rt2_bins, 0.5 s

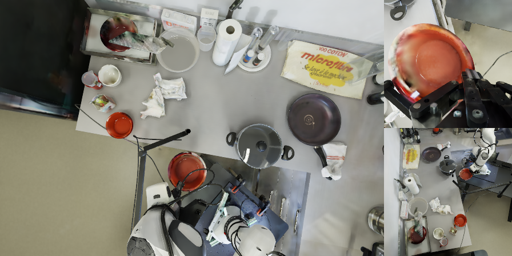R 21 402 384, 19 -5 -98, -96 -23 -17, 3. Camera 212 496 1090, 3 3 -100, 66 -75 0

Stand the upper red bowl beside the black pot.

0 225 100 98 128 129 109 255
